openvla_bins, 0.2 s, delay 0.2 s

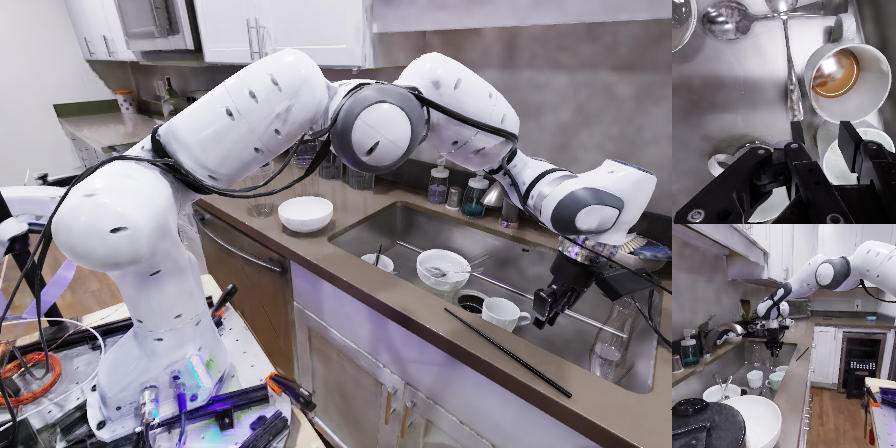R 447 207 695, -13 88 45, -91 8 -42, 32. Camera 480, -1 -88 -47

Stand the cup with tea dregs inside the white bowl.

128 128 128 128 129 128 92
